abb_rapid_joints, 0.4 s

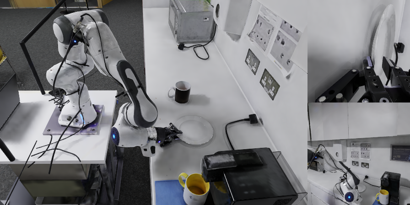R joints -37 20 -8 -128 91 121 -52, 536 -280 23, 79 40 -47, 42 21 88, 24. Camera 409 -950 819, 1 75 -66, 100 -1 0
MoveAbsJ [-37.2,19.9,-7.6,-127.5,90.9,120.5,-52.1], vmax, fine, tool0;
g_MoveTo 23.5;

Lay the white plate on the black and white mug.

MoveAbsJ [-37.0,20.0,-6.9,-127.4,91.4,121.2,-52.0], vmax, fine, tool0;
g_MoveTo 24.0;
